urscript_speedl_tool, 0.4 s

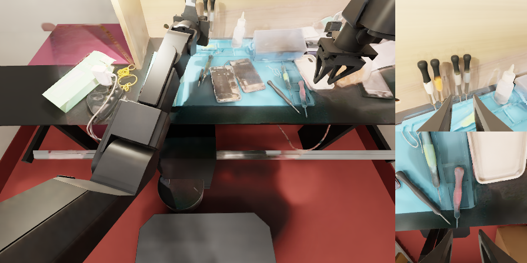R 328 331 349, -1 99 -11, 100 0 -10, 33. L 8 295 570, 33 13 94, 94 0 -33, 26. Base. Camera 419, -1 86 50, 100 1 0

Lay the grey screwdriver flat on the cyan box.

speedl(in_tool([-0.004, -0.024, 0.080, 0.00, -0.02, 0.02]), a=5) # right
rq_move(187) # right
speedl(in_tool([0.012, -0.021, 0.075, -0.03, 0.08, -0.18]), a=5) # left
rq_move(189) # left
set_base([0.000, 0.000, 0.000])
